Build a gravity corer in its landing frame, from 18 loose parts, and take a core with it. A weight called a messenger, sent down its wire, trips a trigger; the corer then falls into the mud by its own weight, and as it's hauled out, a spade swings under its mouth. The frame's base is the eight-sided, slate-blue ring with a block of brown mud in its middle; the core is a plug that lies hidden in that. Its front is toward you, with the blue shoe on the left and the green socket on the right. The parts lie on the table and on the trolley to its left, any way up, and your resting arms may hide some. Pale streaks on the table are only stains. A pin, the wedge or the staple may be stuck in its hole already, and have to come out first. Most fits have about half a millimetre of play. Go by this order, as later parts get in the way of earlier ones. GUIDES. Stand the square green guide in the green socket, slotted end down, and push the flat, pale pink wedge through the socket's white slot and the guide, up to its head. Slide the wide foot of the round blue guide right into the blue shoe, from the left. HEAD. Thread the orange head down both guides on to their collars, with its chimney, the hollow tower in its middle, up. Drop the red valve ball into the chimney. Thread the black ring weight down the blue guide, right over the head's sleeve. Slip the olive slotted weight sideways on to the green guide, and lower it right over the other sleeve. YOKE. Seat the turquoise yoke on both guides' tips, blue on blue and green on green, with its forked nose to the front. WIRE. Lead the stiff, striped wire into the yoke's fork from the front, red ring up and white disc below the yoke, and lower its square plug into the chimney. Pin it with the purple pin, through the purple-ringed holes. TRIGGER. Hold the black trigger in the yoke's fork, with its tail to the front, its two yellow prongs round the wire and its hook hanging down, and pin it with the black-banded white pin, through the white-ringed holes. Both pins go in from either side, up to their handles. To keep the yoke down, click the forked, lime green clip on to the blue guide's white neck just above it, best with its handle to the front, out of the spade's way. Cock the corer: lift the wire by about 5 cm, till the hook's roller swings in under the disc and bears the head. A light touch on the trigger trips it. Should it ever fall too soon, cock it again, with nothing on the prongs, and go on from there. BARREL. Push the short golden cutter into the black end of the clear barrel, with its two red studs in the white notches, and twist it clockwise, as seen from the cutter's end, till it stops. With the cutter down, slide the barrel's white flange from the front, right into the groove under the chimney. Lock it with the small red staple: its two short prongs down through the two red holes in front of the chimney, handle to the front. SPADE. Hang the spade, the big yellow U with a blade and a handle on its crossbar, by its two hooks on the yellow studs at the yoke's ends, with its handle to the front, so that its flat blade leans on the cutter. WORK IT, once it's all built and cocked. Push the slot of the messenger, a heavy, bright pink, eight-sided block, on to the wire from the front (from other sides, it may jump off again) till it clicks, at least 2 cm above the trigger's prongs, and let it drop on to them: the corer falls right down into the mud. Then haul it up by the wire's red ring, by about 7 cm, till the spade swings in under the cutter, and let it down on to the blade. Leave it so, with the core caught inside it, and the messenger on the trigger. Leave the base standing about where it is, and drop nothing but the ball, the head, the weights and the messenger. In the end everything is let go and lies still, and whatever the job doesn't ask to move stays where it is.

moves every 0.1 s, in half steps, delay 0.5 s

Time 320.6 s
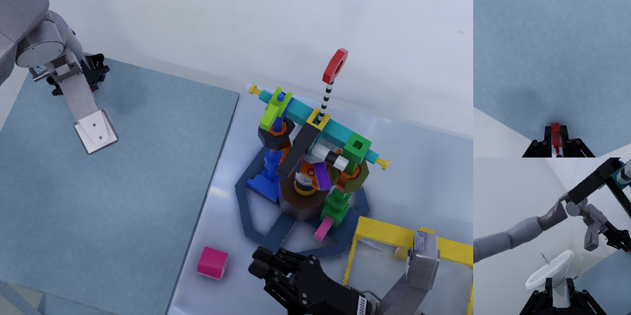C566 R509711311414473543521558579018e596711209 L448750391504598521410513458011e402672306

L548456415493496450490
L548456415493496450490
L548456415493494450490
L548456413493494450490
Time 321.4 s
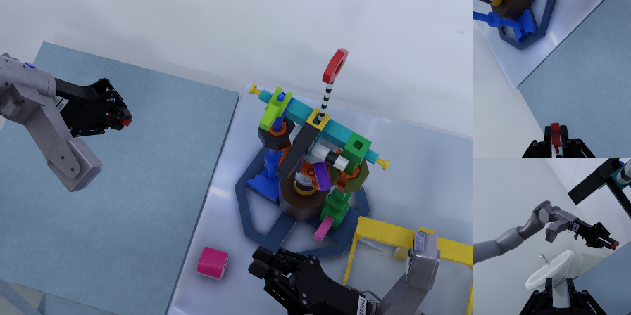C566 R509711311414473543521558579018e596711209 L469728362564575517440563450011e378669287

L550464407491496451490
L552462407491498451490
L552462407491498449490
L552462409489498449490
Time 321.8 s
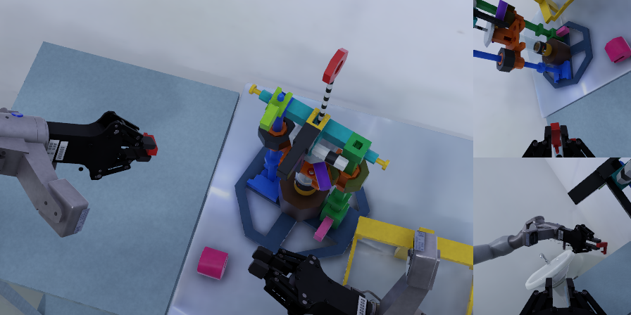C566 R509711311414473543521558579018e596711209 L480718346587547518469578446011e370667276

L554464407489498451490
L549466419490498457490
L542472430491498463490
L525486462496500478490
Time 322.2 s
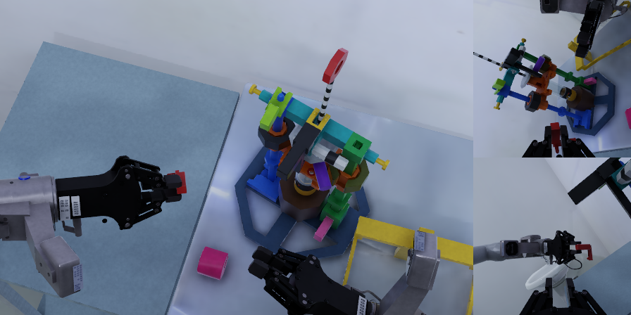C566 R509711311414473543521558579018e596711209 L490708329597513520501582443011e368667272

L510498483497502492490e504520498
Le499508492
hold
hold
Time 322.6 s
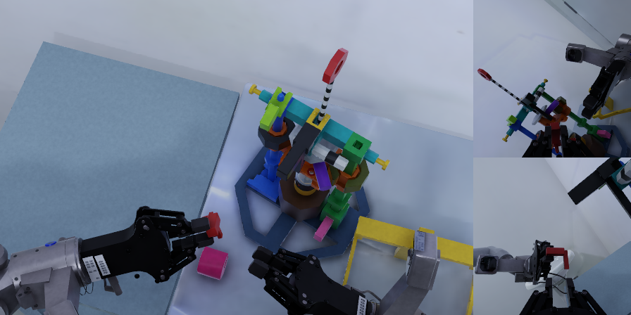C566 R509711311414473543521558579018e596711209 L500700313596481522528574439011e370673274

hold
hold
hold
R487494507496490496500
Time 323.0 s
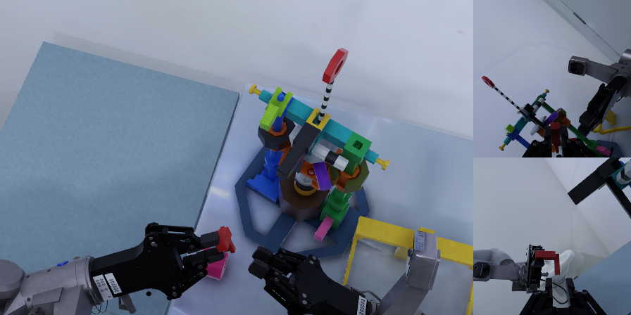C566 R509711311414473543521558579018e596711209 L500700312596480522529573438011e371676275

R477492512493482493500
R477484516495482494500
R483488514495486494500
R485492509498492496500
R485494507
R482498504
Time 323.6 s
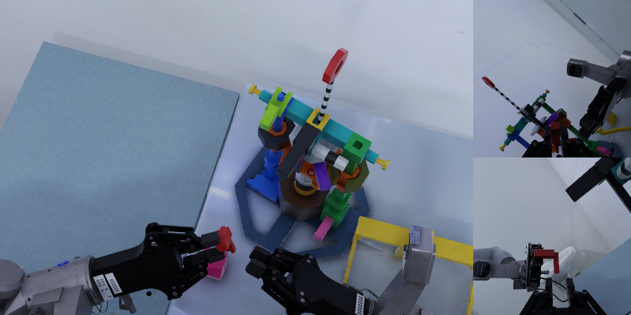C566 R506710312410477537516561578018e595711213 L501700312595480522530573438011e371676275

R488500501
R488498503
R486496503
R488498501
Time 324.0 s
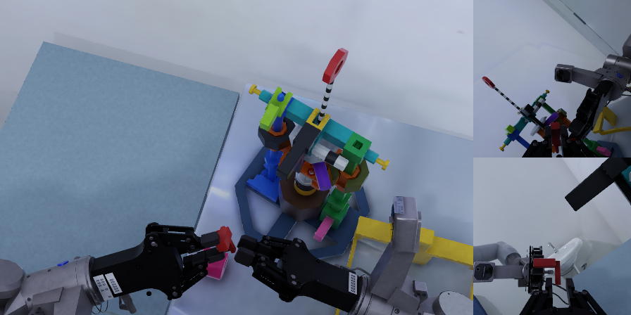C566 R503709314408479533513562578018e595711218 L501700312595480522530573438011e371676275

R494500499
hold
hold
hold
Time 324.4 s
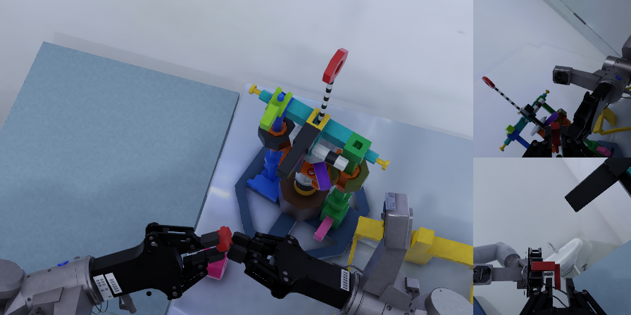C566 R501708315408479533514562577018e594712219 L501700312595480522530573438011e371676275

R498498498500500500482
R498496498500500500482
R498498498500500500492
R500500500500500500493
R500500500500500500493
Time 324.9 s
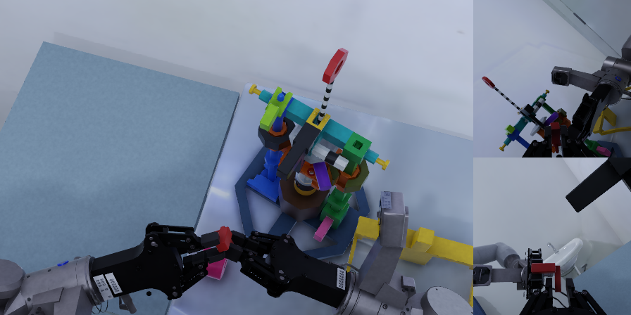C566 R501708315408479533513562578018e594712219 L501700312595480522530573438011e371676275

R500500500500500500493
L500500500500500502514
L500500500500500502511
L500500500500500500509
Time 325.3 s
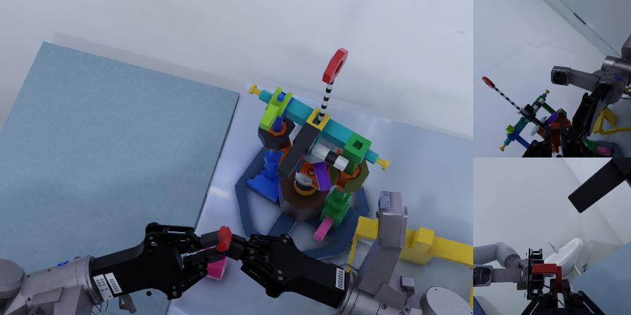C566 R501708315408479533514562578007e594712219 L501700312595480521530573438011e371676275

hold
hold
hold
hold
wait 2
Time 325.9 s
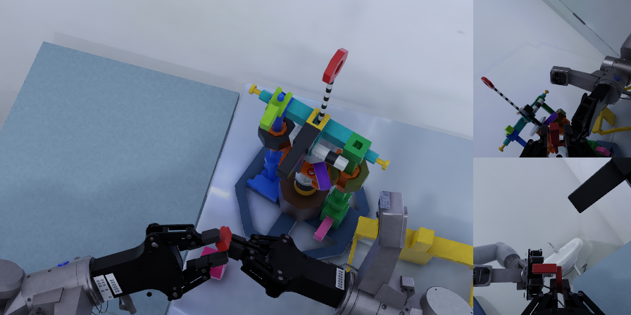C566 R501708315408479533514562578007e594712219 L501700312596480521529573438021e370675274

L473506494502500502500
L449510489
L449510497521508510500
L466502505540518516500
R500504500500498478493 L476510518550520517500
R502506500500496456493 L480524520550518517500
R508498501503496447493 L482544520548518518500
R506498501505496445493 L484554518546518516500
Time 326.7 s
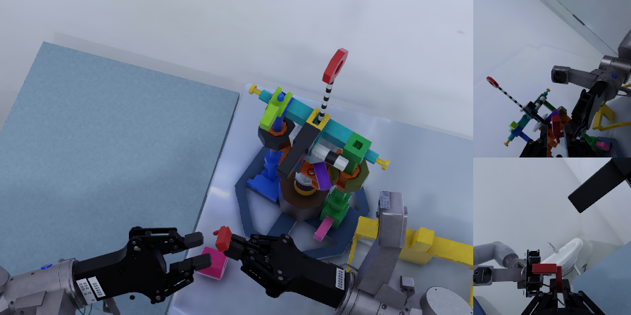C566 R501708315408479533514562578007e595711219 L493701309597482514523580445021e369672272

R504500500505496445493 L489534515527508510500
R504498502505496445493 L497508510508502501500
R504498502503496447493 L500498504
R504496502503496447493
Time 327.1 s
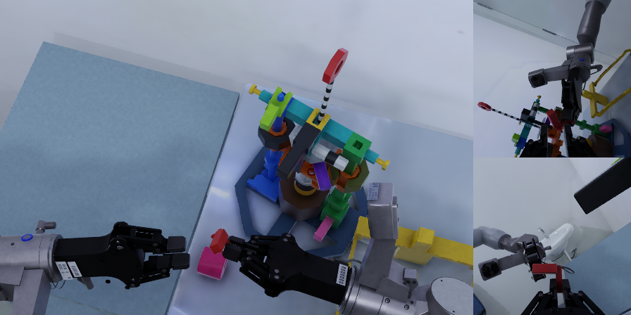C566 R501710315405503531527558577007e598706221 L490706311600492496507595471021e369671273

R502496502503494447493
R500494502505494447493
R500494504505494447493
R498494502503494447493
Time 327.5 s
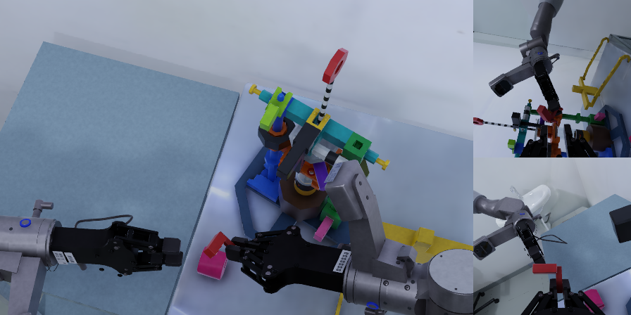C566 R502713315413539529545543578008e602699229 L488711313600496491502598482021e370673275

R496492502503496470493e509410555
R509494509505498486493
R507500505
R502502502
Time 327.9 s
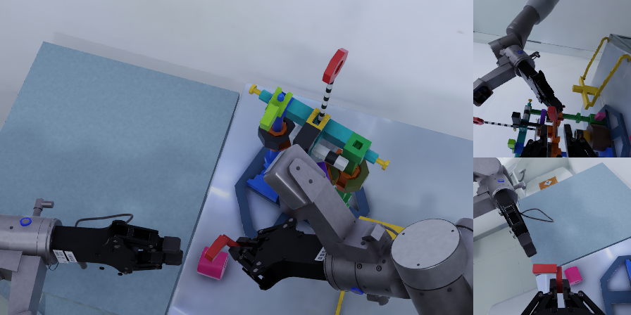C566 R503714314436572526556521580007e601689242 L488710313600496491502598482021e371673275

R502500502
hold
L528498495
L556496493500498502500
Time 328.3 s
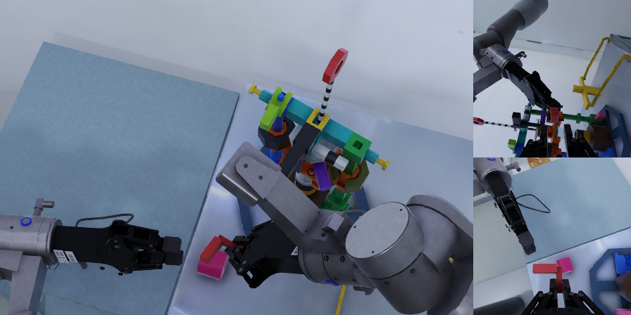C566 R503713315443578526557514581008e601682249 L488710313600496491502598482021e371673275

L553494491
L537494493
L518498496
L508498497
hold
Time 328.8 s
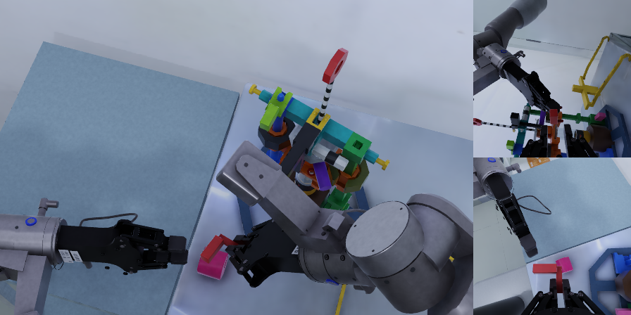C566 R503713315443578526557514581008e601681249 L493711313600497492502598482021e372675276

hold
L500500500500498500478
L500502500500498500478
L500500500500500500488
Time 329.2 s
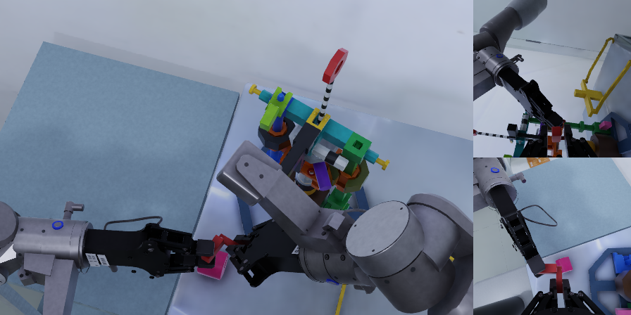C566 R503713315443578526557514581008e601681249 L498710312600497492502598482021e373677278

L498500500500500500489
L498500500500500500489
hold
hold
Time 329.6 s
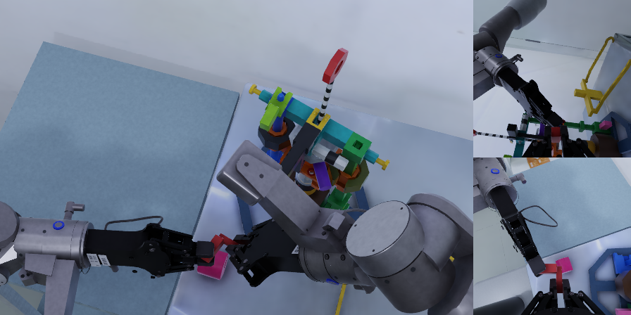C566 R503713315443578526557514581008e601681249 L498710312600497492502598482012e373677278

hold
hold
hold
R500502500500502500514
R500502500500502500511
R500500500500500500508
R498496500
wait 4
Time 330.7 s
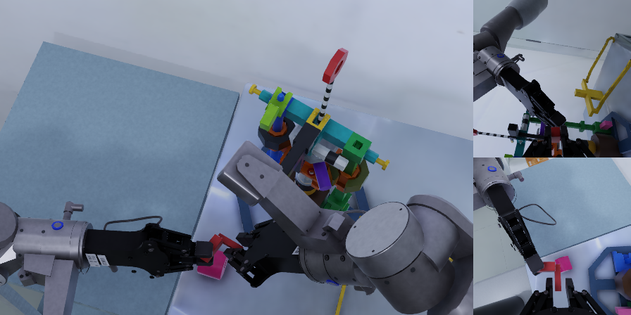C566 R503713315443578526557514581017e601682249 L498710312600496492502598482012e373676278

R520480494502502500500
R541460486502506500500
R572480497506530497500e543478442
R595512509510552495500e545492420
R601538505510558495500 L531502527508498501490
R599542501510558495500 L559506557518498502490
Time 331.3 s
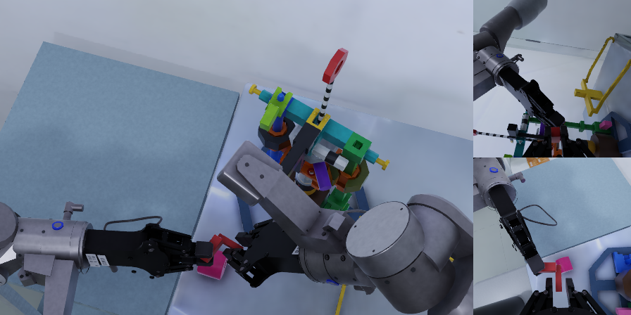C566 R504712314443578526557515581017e603681247 L498710312600497492502598482012e373676278

R596544499508558495500 L577500571524498500490
R594546499506558497500 L579500577524498500490
R592546500506558497500 L564494566514498501490
R592546500506558497500 L548488558506500499490
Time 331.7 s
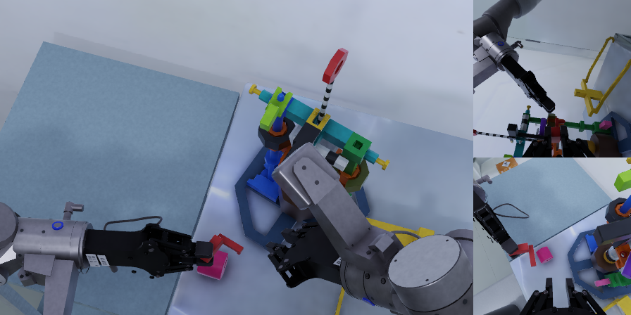C566 R522711316456576548580508560017e609678236 L500711314600498493501599484012e375679280

R590546498506556497500 L523492532
R590546500506556495500 L509496513
R574540499506548497500
R556536501504538500500
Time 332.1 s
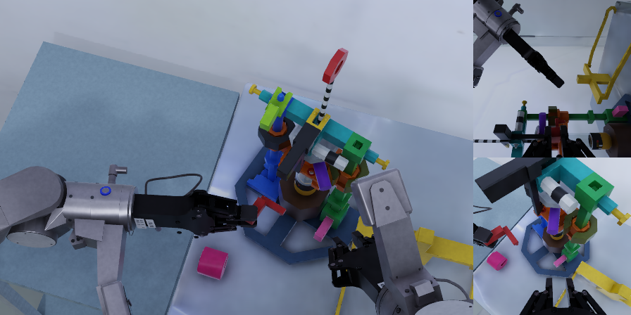C566 R545719319488572568599503515017e613680223 L515711329600500494500600498012e385686289

R528522497500520500500
R504512498
R496504498
R498502498
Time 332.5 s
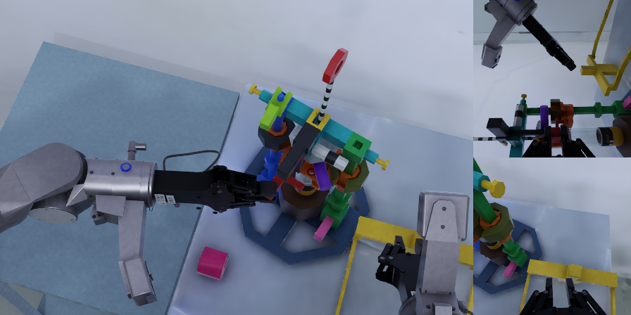C566 R561725320514568572598501480017e613683221 L517711332600500494500600499012e389687292

hold
hold
hold
hold
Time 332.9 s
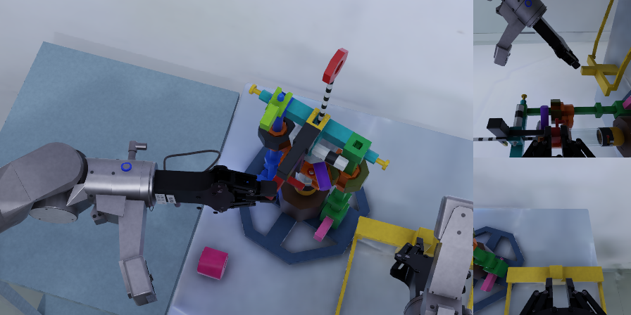C566 R565728320521568571596501471017e612686221 L517711332600500494500600499012e389687292

hold
L503498506
L505496510
L507496513502498500490
L509498513
L507498509
L507496509
L507494511
L507494511
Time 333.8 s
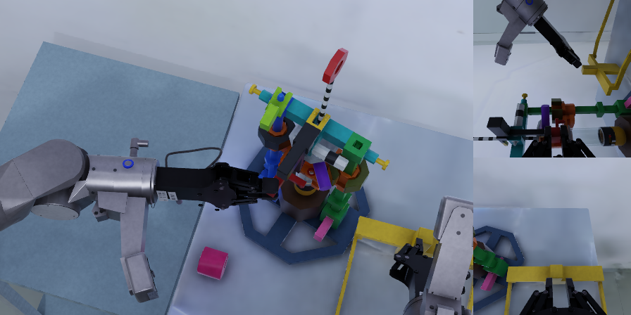C566 R565728319521568571596501471017e612686221 L518710333600499494500600499012e390687293

L505498512
L507500511
L507500511
L505500506
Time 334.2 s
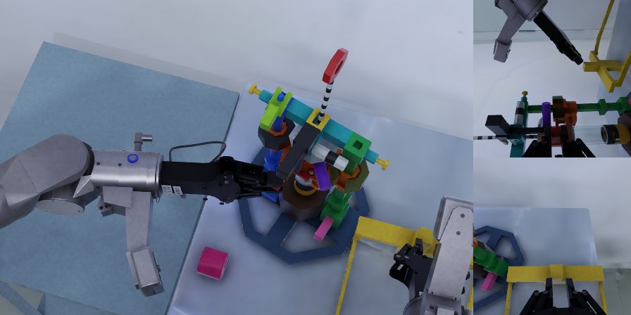C566 R565728319521568571596501471017e612686221 L520709335600500494500600500012e391688294

L500504504
L500506500
L500506500
L500506500
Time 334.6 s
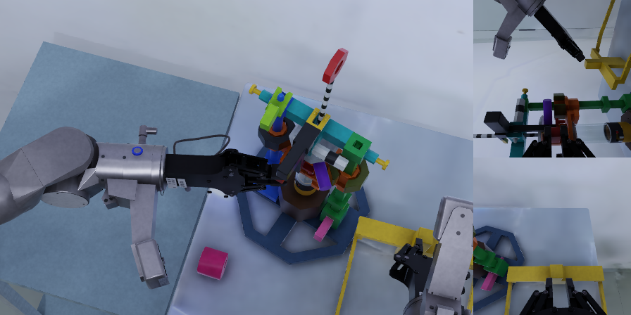C566 R565728319521568571596501471017e612686221 L521709337600500494500600500012e393688295

L498506500
L500506500
L502506500
L502504498
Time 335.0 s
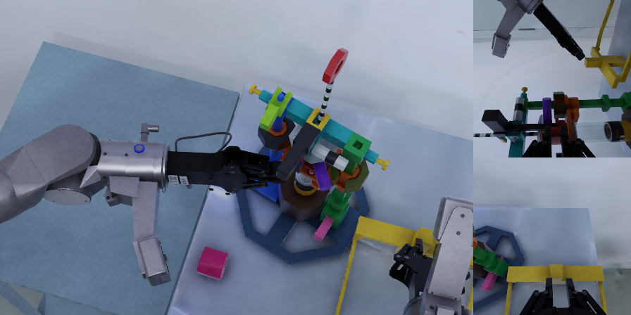C566 R565728319521568571596501471017e612686221 L521709337600500494500600500012e393688295

L500504496
L498504496
L496504496
L496506500
